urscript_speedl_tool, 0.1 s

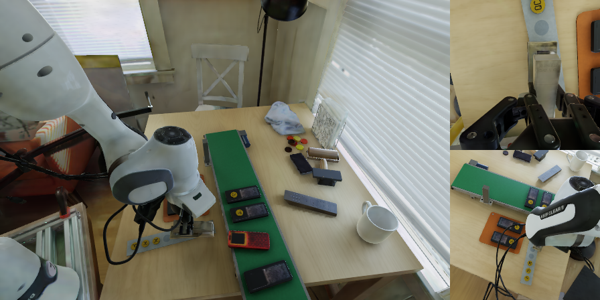R -117 605 323, -2 100 -3, -4 3 100, 29. Camera 679, -1 68 74, 100 2 0

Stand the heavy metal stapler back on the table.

speedl(in_tool([-0.042, -0.116, 0.028, 0.02, -0.03, 0.11]), a=5)
rq_move(213)
